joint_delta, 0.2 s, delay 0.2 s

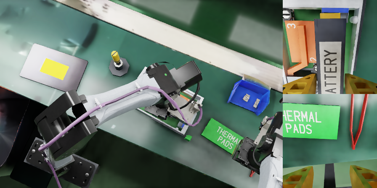R joints -7 79 56 -66 0 -1, 218 -257 103, 0 0 -100, -10 -99 0, 39. L joints -37 105 76 -57 5 58, 270 11 76, 0 -11 -99, -100 9 -1, 30. Camera 57 -7 1064, 22 9 -97, 39 -92 0

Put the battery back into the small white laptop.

R500500500500500500501 L500510492504492511489
